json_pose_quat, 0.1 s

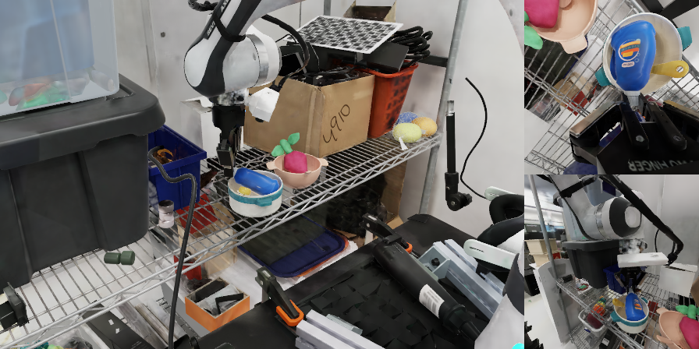R 679 1 83, 1 0 -100, -72 69 -1, 21. Camera -100 467 555, 72 -51 -47, -58 -81 0
{"arm": {"position": [0.679, 0.001, 0.083], "rotation": [0.007, -0.393, 0.919, -0.001], "gripper": 0.021}}

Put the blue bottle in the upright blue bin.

{"arm": {"position": [0.664, 0.001, 0.146], "rotation": [-0.002, -0.389, 0.921, -0.001], "gripper": 0.000}}
